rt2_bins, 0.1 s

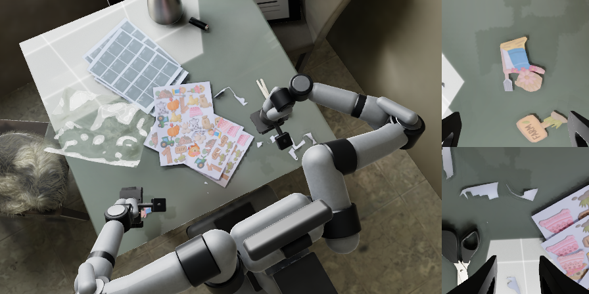R 302 -178 131, -3 3 -100, 0 100 3, 32. L 269 318 51, 2 0 -100, -91 41 -2, 80. Camera 33 128 1391, 21 -11 -97, -46 -89 0

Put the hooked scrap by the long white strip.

0 128 128 128 128 128 128 166 128 128 127 128 128 128 6
